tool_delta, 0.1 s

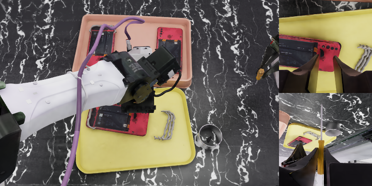R 297 553 326, -21 96 -15, 56 -1 -83, 10. L -3 660 281, 1 93 38, 100 -1 1, 27. Camera 710, 0 90 44, 100 0 0

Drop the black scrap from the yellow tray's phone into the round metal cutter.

R500500500500500500490 L488494520503498499499
